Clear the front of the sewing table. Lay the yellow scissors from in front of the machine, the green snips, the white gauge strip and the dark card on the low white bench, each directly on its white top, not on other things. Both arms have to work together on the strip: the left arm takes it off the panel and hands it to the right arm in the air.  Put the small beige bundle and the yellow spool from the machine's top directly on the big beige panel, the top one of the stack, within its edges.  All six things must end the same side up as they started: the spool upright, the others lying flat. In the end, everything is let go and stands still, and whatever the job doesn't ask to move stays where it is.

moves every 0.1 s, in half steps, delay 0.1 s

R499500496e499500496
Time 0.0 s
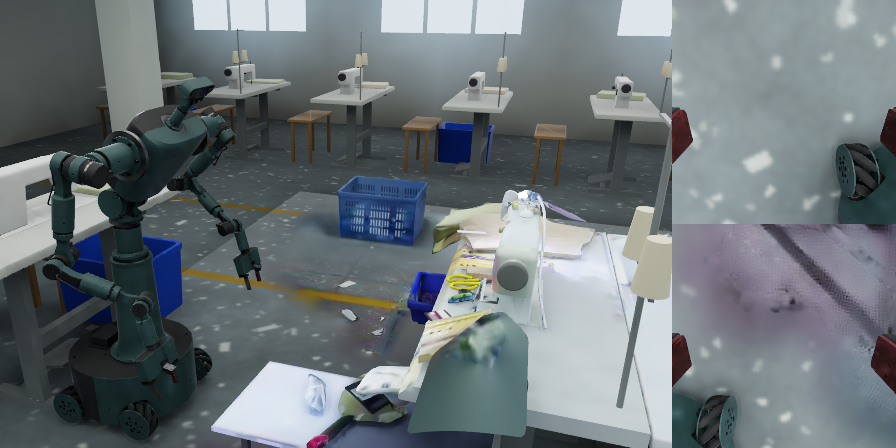C520 R364788650522597492465500406086e282687671 L409789846523597490466498406086e335680879 E500539

R504494488501502497500e497498486 L495502497
R499490466501506496500e490494472 L493502498
R495486447502510493500e483490457 L496502499
R493478430504512492500e479486444
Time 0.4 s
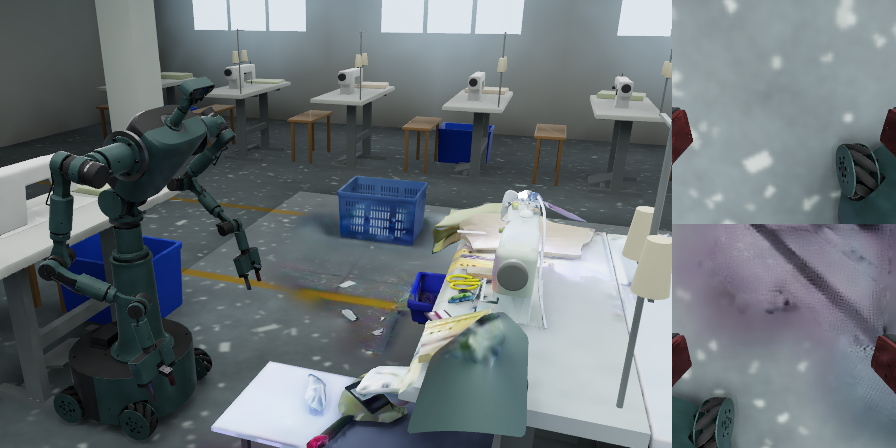C520 R362786643524597491461501408086e280685664 L409789846523597490466498406086e335680879 E500539

R491470417502512493500e474478431
R491458404503514490500e471468419
R493446399504516488500e468458412
R498434393504516486500e468448405
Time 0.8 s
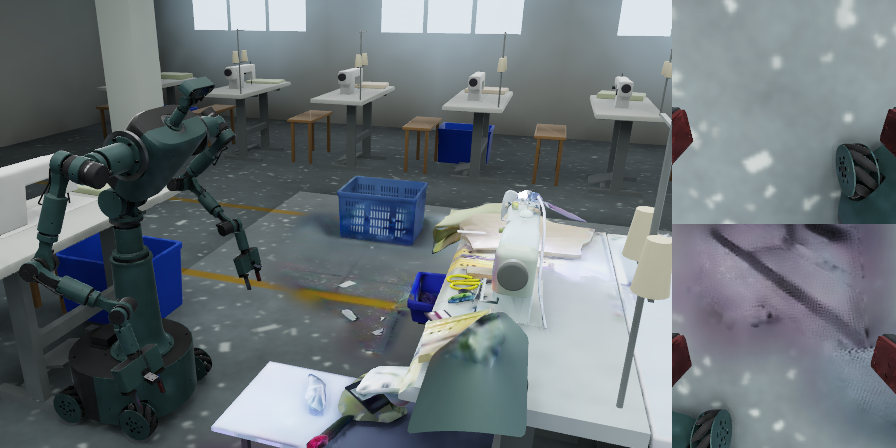C520 R359779625528595491452506412086e274680650 L409789846523597490466498406086e335680879 E500539

R501418390504516486500e470434400
R506404392506516485500e474422397
R514392404507514483500e478410398
R521380413507514483500e485396400
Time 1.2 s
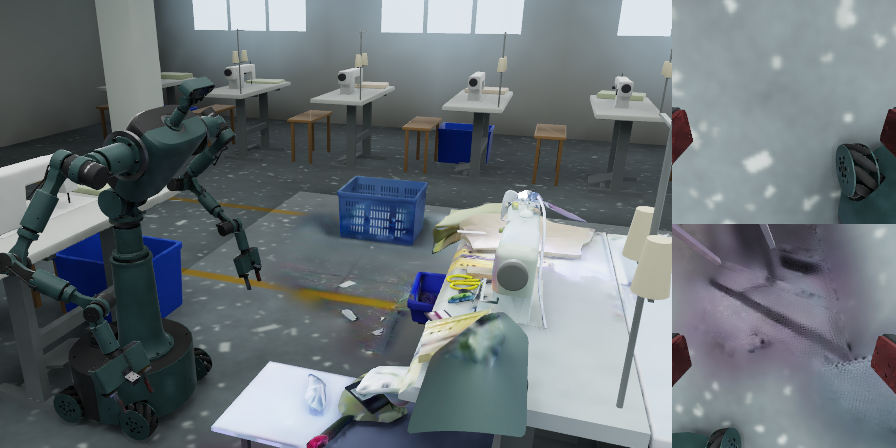C520 R359760601538592490442515420086e268664629 L409789846523597490466498406086e335680879 E500539

R528372427508512485500e494386407
R533368442511510488500e505378414
R539364459513510487500e512368422
R543364477513508489500e520362434
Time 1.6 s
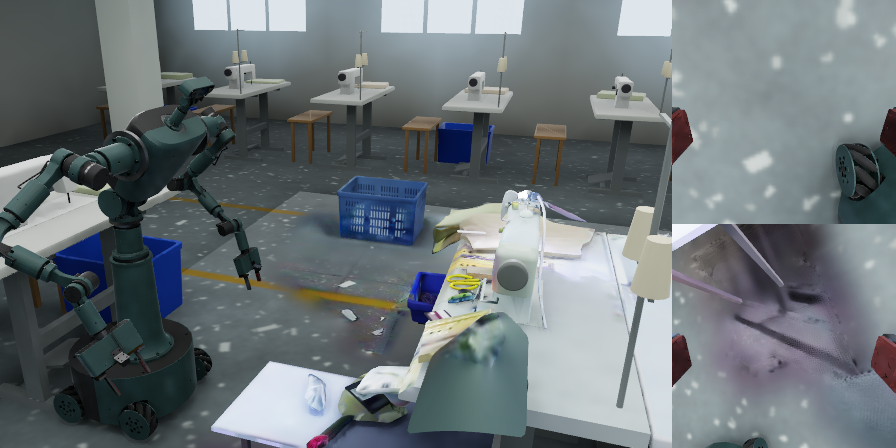C520 R366728585548588493437529428086e267635608 L409789846523597490466498406086e335680879 E500539

R544372498514506491500e529362448
R545378514515508493500e537362460
R543388526514508497500e545366472
R540398537515508499500e552368485
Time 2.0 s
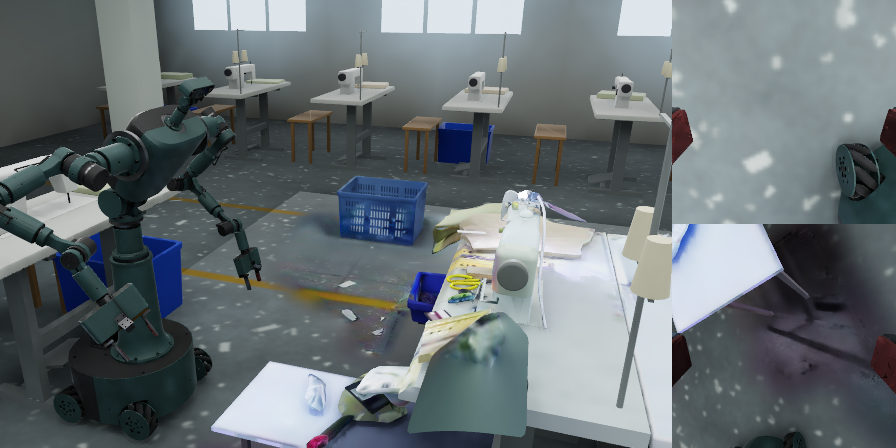C520 R374704587552586499435538435086e273609599 L409789846523597490466498406086e335680879 E500539

R537410547515508501500e556376496
R531422549513508502500e554388505
R525438555512508504500e557398512
R520448552511508507500e555408519
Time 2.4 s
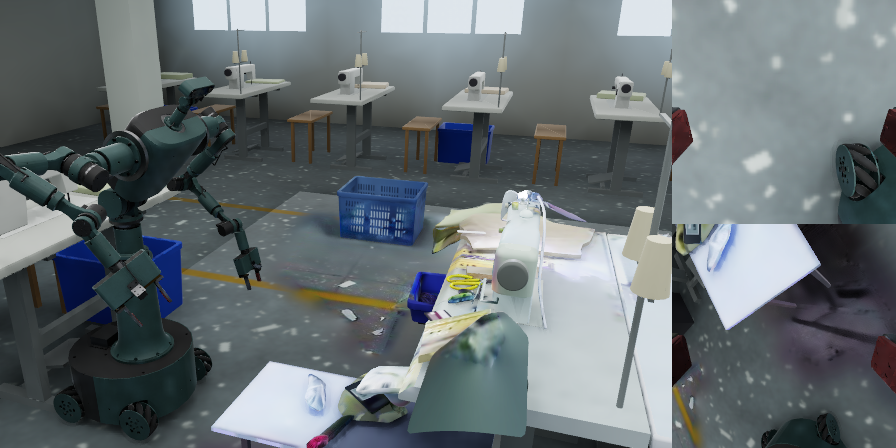C520 R382685597551586505431544443086e285583598 L409789846523597490466498406086e335680879 E500539

R517458549510508505500e551422521
R513468544508510506500e546432524
R508476537506508506500e539446523
R506482530506506504500e530460519
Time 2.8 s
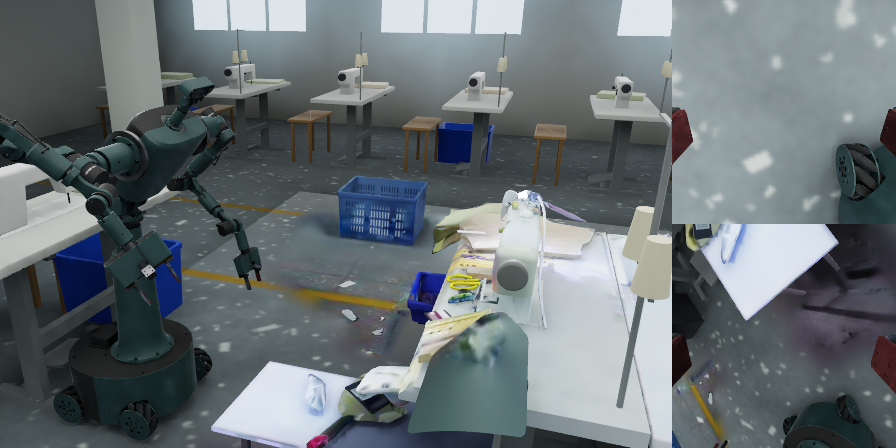C520 R385677607547588508425545451086e295567603 L409789846523597490466498406086e335680879 E500539

R503488522505504503500e520472516
R499494511e511486509
Re501496504
hold
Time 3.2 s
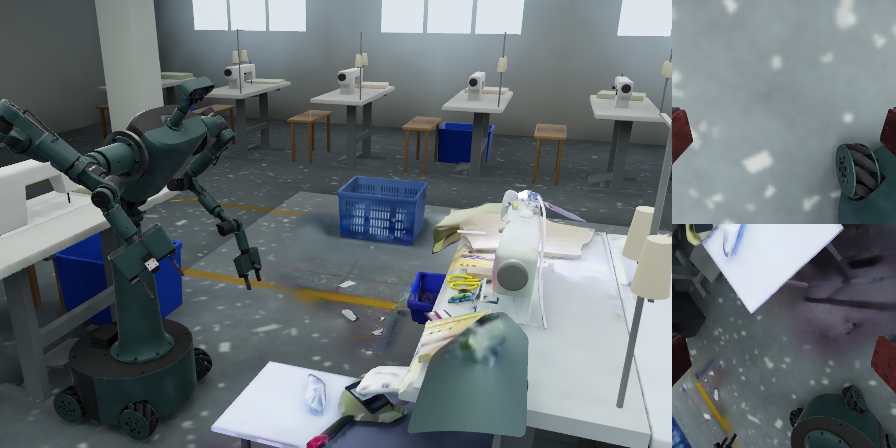C520 R386675612546588509423545454086e300561606 L409789846523597490466498406086e335680879 E500539

hold
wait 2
L504498505501502497500e501500502
L518496517504508492500e504498511
L536490530506514487500e509498520
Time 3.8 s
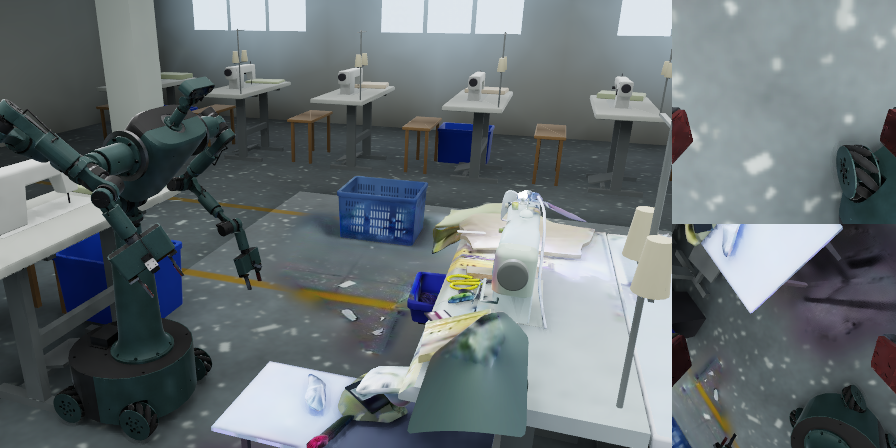C520 R386675611546588509423544454086e300561606 L410788846524596490465499406086e336680880 E500539

L555484545511522482500e512494530
L572476556513530477500e518492540
L588464565518538471500e520488548
L601450567520546466500e525484555
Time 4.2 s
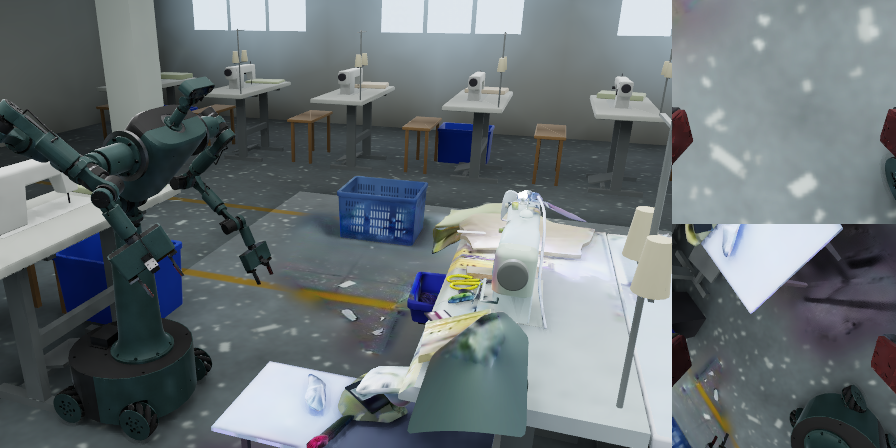C520 R386675611546588509423544454086e300561606 L423784856537593492448514416086e339678887 E500539

L612436563523554461500e529480562
L619422557528560457500e535476566
L623408545533568455500e543472570
L620394529537574454500e550466572
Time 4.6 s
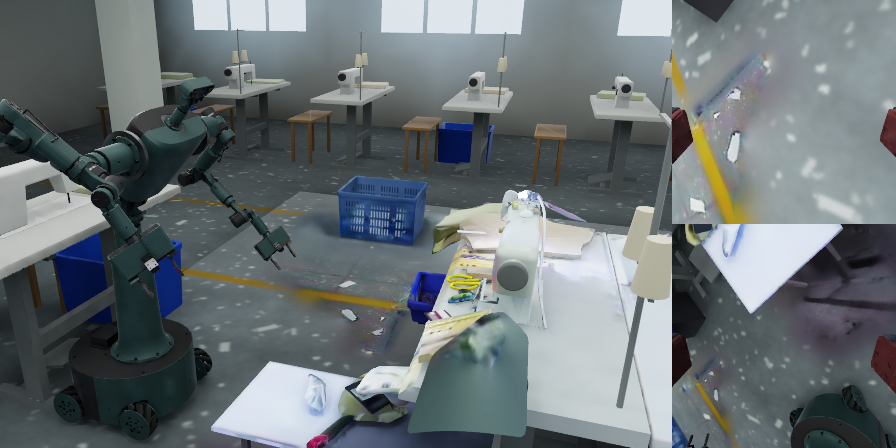C520 R386675611546588509423544454086e300561606 L448769869560579488428547450086e345674900 E500539

L613382510541580452500e554460572
L600376489543584452500e559456569
L585372469544588449500e565450567
L564374451548596448500e572444562
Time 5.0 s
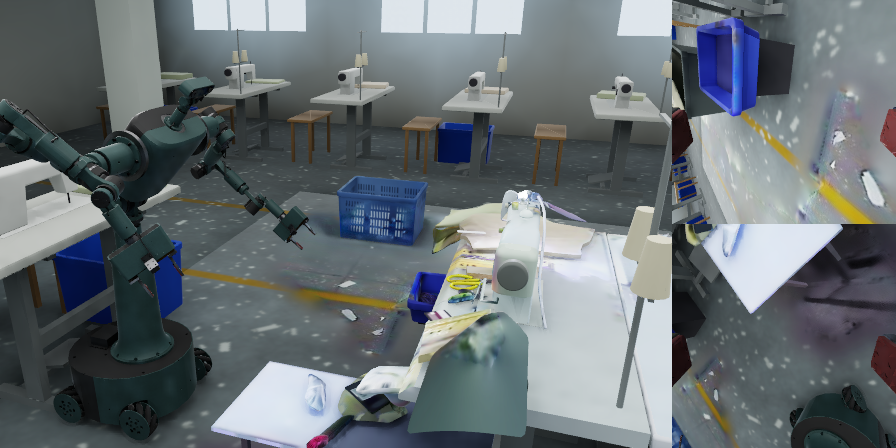C520 R386675611546588509423544454086e300561606 L472742869573560467441579514086e358665915 E500539

L541382440550600449500e579438560
L517390431548600450500e581436551
L490404427550604449500e582432544
L468420431549606452500e586428534
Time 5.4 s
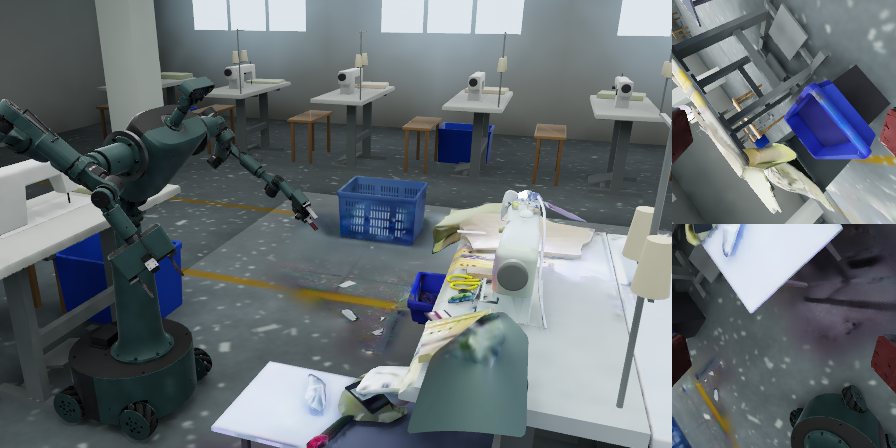C520 R386675611546588509423544454086e300561606 L478717855557552436508574567086e374652926 E500539

L451436443547606452500e587426526
L439450457546608455500e586426517
L428462476544608462500e587426507
L429470497543608464500e586426498
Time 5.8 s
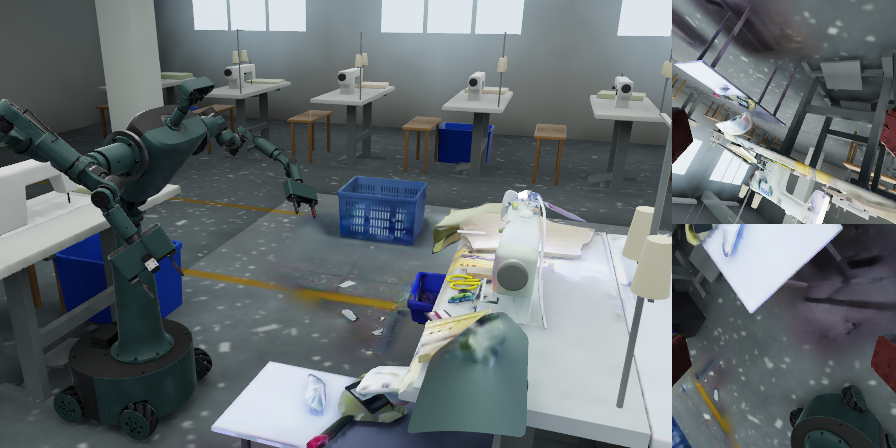C520 R386675611546588509423544454086e300561606 L466704844518564425580534549086e392636932 E500539

L431476515540606469500e582428491
L439478531538600476500e577432484
L450476546538596481500e573434478
L462472555535592484500e567438473
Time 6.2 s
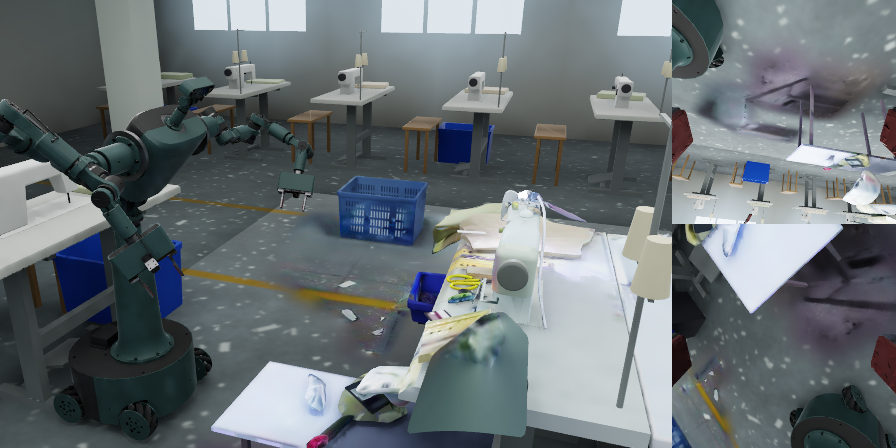C520 R386675612546588509423544454086e300561606 L452699848482584449598508480086e409621929 E500539

L471470558533586491500e562446471
L483466561534580495500e560446465
L496460558530572496500e550450466
L501458552527564499500e543456466
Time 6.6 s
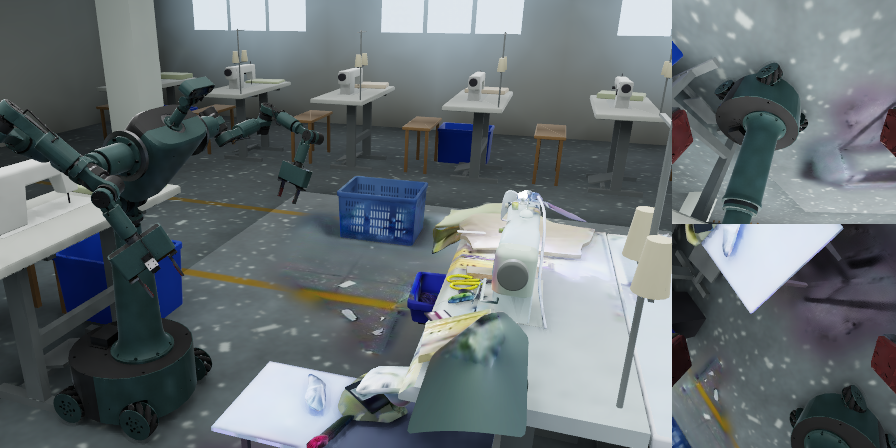C520 R386675612546588509423544454086e300561606 L446692862467594489567515427086e422609923 E500539

L505458547525554500500e536462469
L509460539523546501500e530468471
L511464532520538502500e525476475
L510470524516530503500e520480478
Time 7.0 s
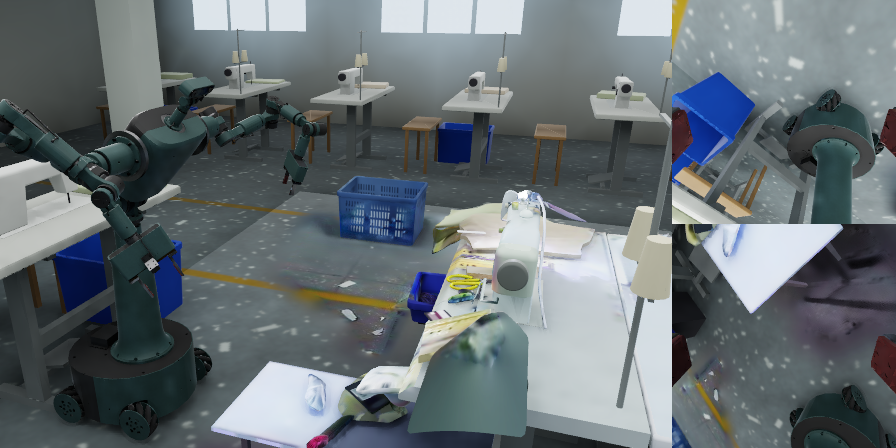C520 R386675612546588509423544454086e300561606 L447683871468593519534530411086e429601916 E500539

L508478516511520502500e514486485
L505488509506512500500e508492491
L501496502e501498497
hold
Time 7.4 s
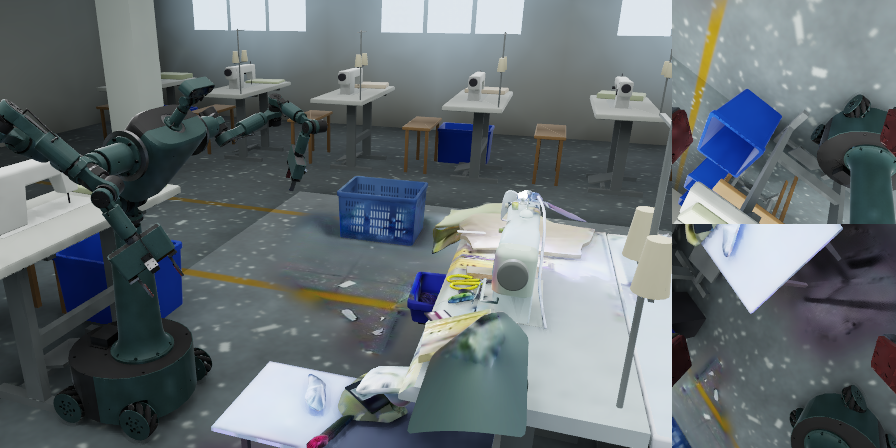C520 R386675611546588509423544454086e300561606 L449679874471591529521536409086e432598913 E500539

hold
hold
hold
E525606
E525606
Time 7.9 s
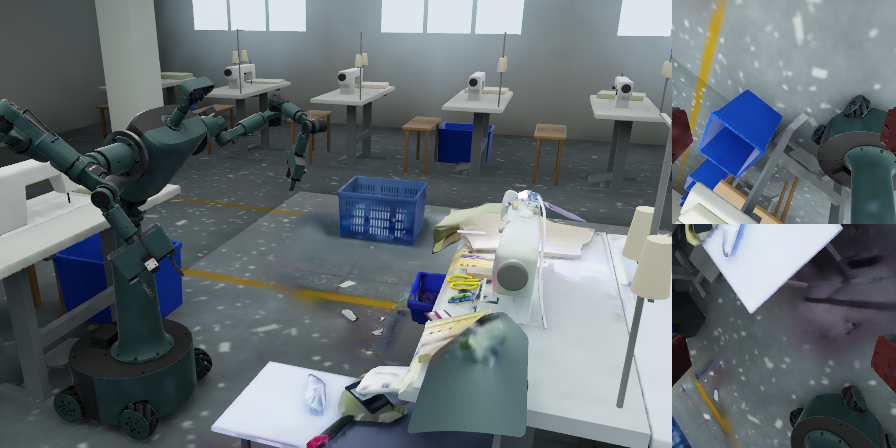C520 R386675611546588509423544454086e300561606 L449679874471591530521536409086e432598913 E501541

E509561
E501515
hold
hold
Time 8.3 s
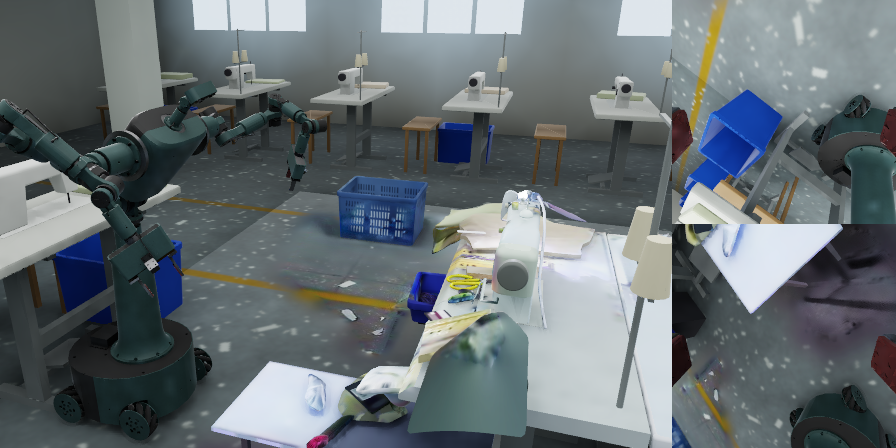C520 R386675611546588509423544454086e300561606 L449679874471591530521536409086e433598913 E505560

B505501498
B510502498
B514503497
B517504497
B518504497
B518504497
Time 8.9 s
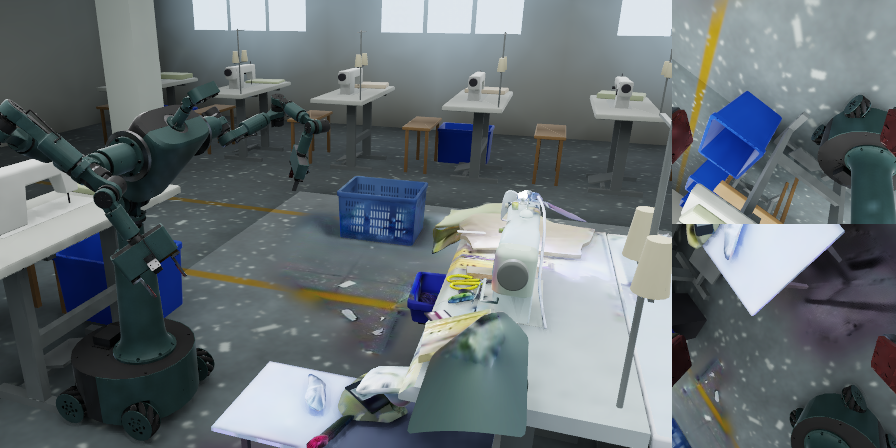C520 R388675610546588509423544454086e302561605 L453679873471591530521536409086e436598912 E505560

B519504497
B519504497
B519505497
B518505498
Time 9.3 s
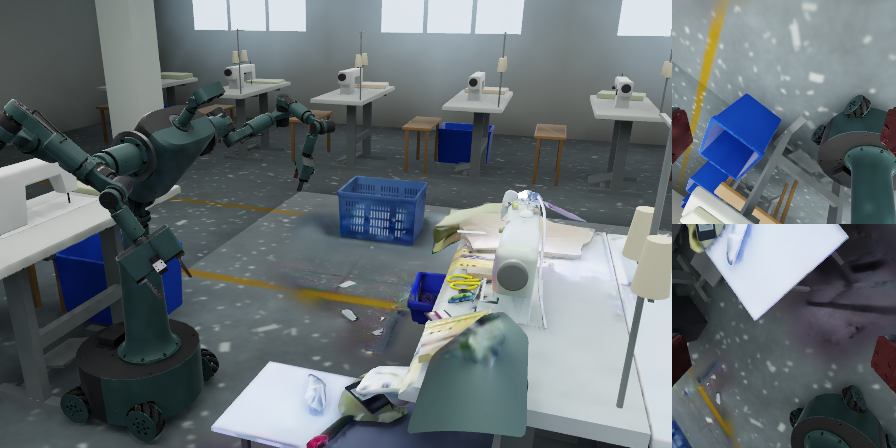C520 R393675609546588509423544455086e307561604 L459679871471591530520536409086e442598910 E505560

B518505498
B518505498
B518504497
B519504497
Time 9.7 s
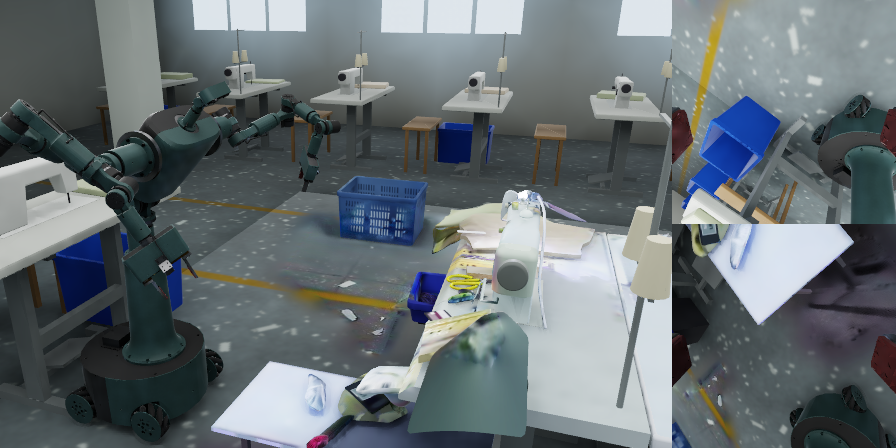C520 R397675608546588508423544455086e310561604 L464679870471591530520536409086e447598909 E505560

B519504497
B519504497
B518505497
B518505497
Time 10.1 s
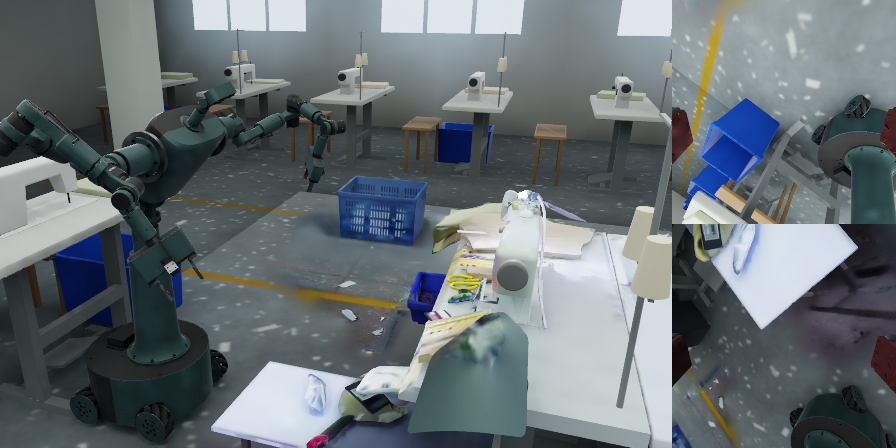C520 R401675607546588508422544455086e314561603 L469679868471591530519536409086e453598908 E505560

B518505497
B518505498
B519504498
B519504498
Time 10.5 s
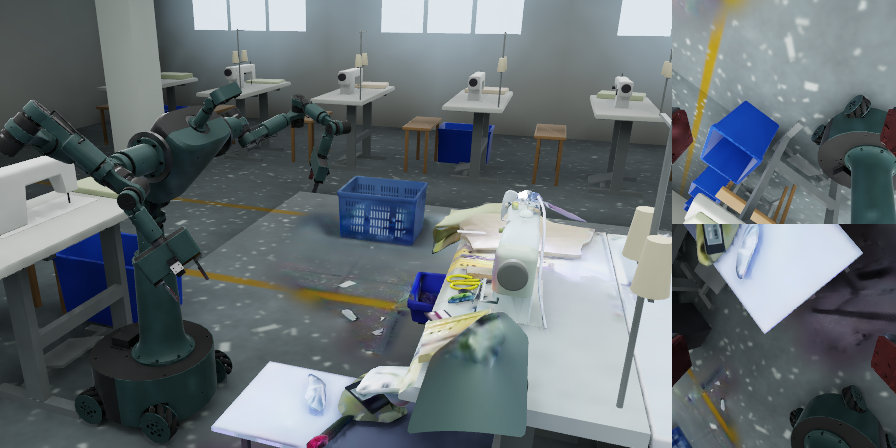C520 R405675606546588508422544456086e318561602 L475679867472591530519536409086e459598906 E505560

B519504497
B519504497
B518505497
B518505497
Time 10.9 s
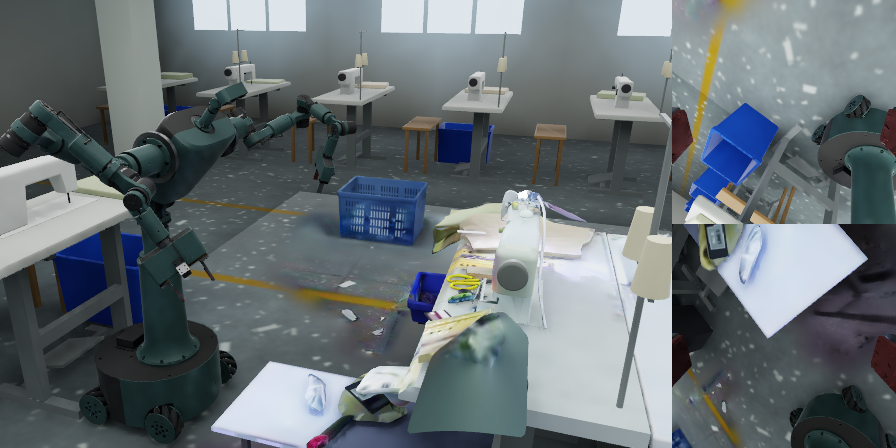C520 R409675604546588508422544456086e323561601 L481679865472591531518536409086e465598904 E505560

B518505497
B518505497
B519504498
B519504497
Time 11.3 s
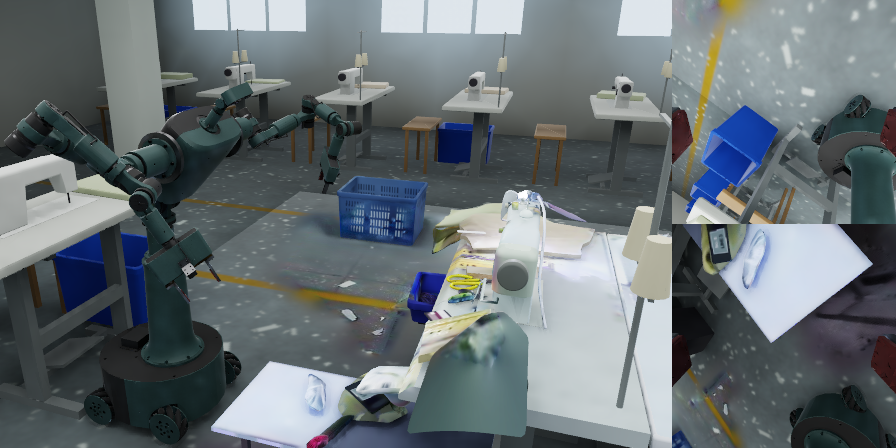C520 R413675603546588507422544457086e327561601 L486679863472591531518536408086e470598903 E505560

B519504497
B518504497
B518505497
B518505498
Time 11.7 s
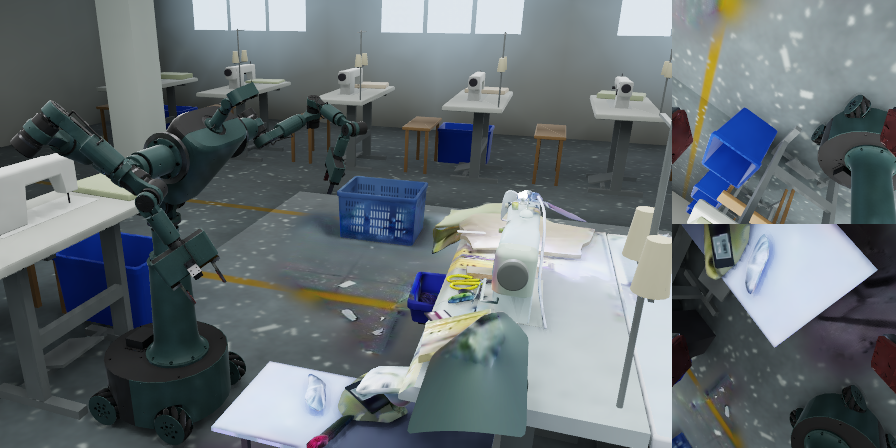C520 R417675602546588507421544457086e331561600 L491679861472591531517536408086e476598901 E505560

B518505498
B519505498
B519504497
B519504497
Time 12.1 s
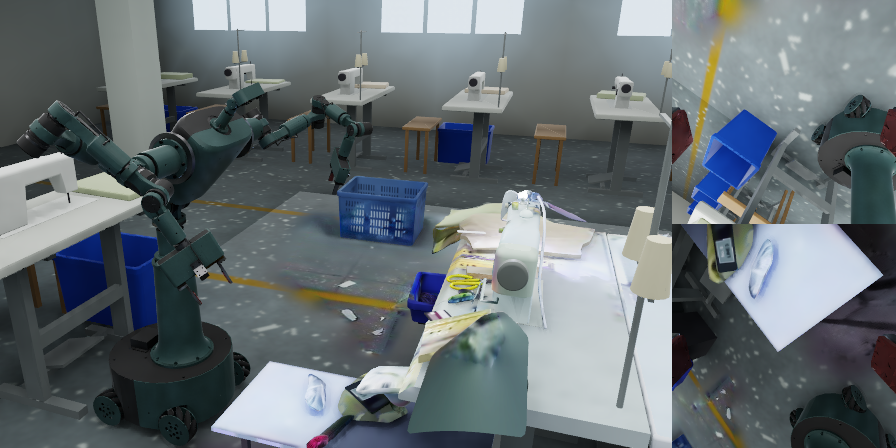C520 R421675600546588507421544457086e335561599 L496679860472591531517536408086e482598900 E505560

B518504497
B518505497
B518505497
B518505497
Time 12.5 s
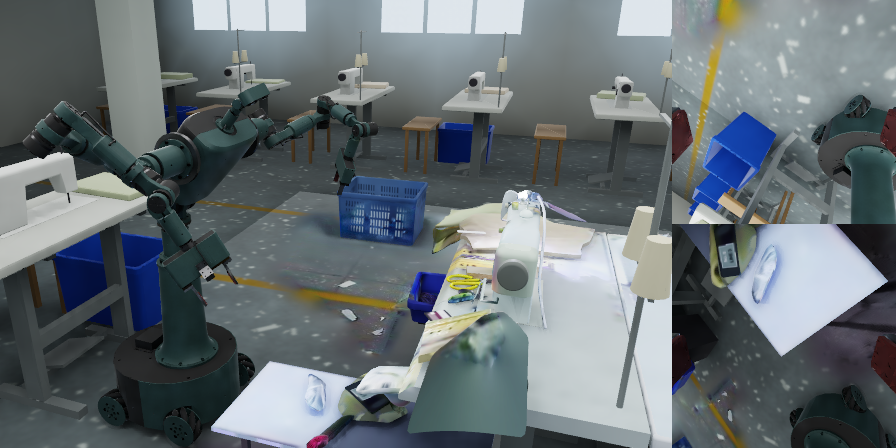C520 R425675599546588507421544458086e339561598 L503679858473591531516536408086e488598898 E505560

B519505497
B519504498
B519504498
B519504497
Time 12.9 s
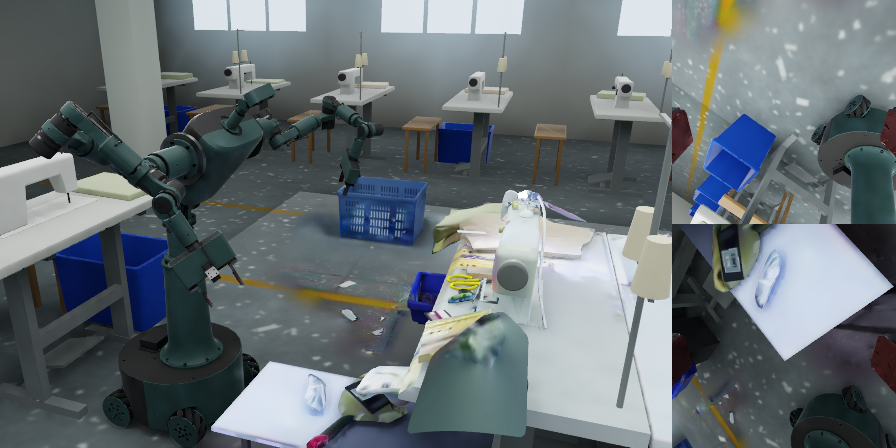C520 R429675598546588506421544458086e343561597 L507679856473591531516536408086e493598896 E505560

B518505497
B518505497
B518505497
B518505498
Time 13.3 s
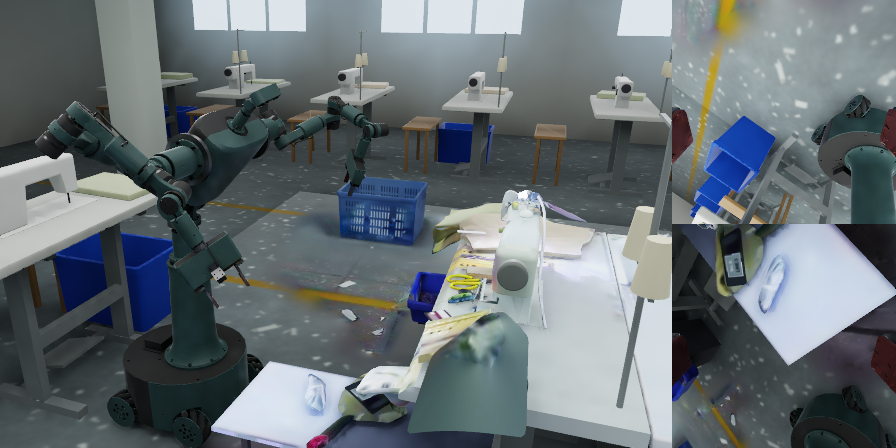C520 R434675596546588506420544459086e347561596 L514679854473591531515536408086e499598894 E505560

B519504498
B519504497
B519504497
B518505497
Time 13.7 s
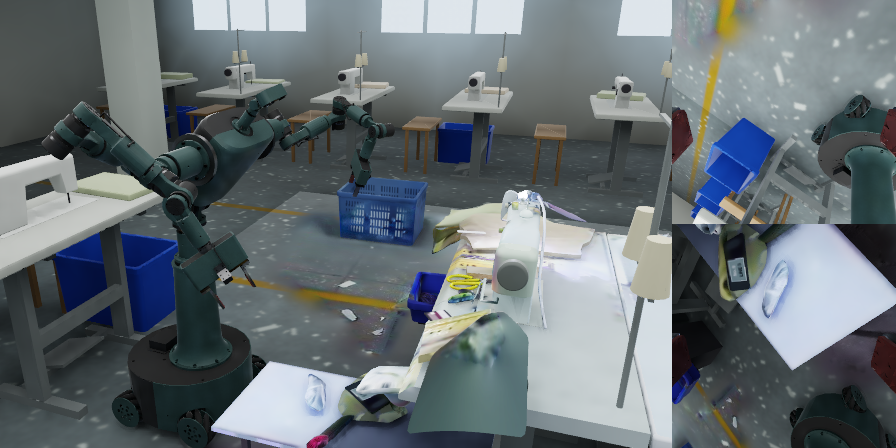C520 R438675595546588506420544459086e351561595 L519679852473591532515536408086e505598893 E505560

B518505497
B518505497
B518504498
B519504497
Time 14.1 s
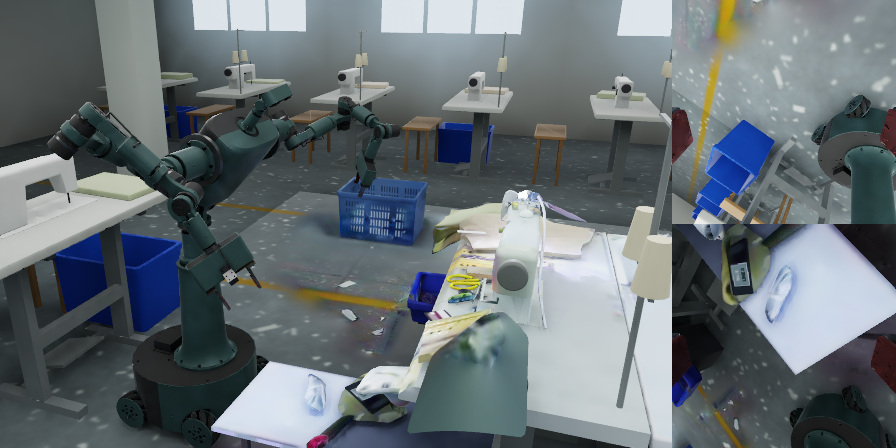C520 R441675593546588506420544460086e355561594 L524679851473591532514536408086e510598891 E505560

B519504497
B519505497
B518505497
B518505497
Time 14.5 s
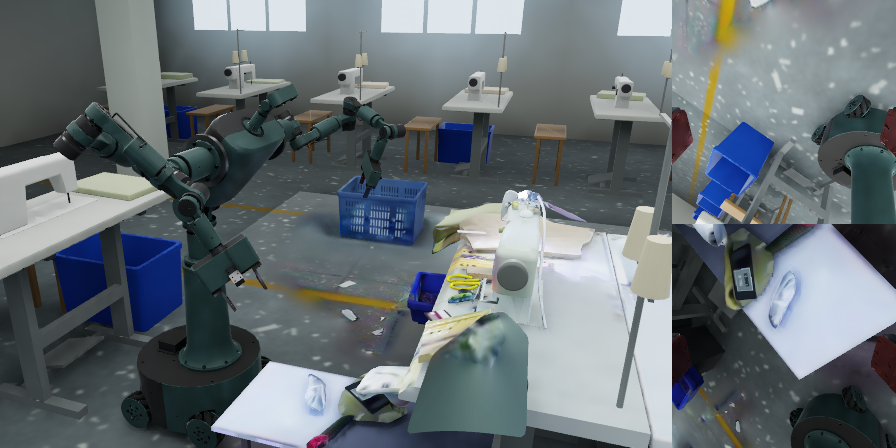C520 R445675592546588505420544460086e359561593 L529679848473591532514536408086e516598889 E505560

B518505498
B518504498
B518504497
B519504497
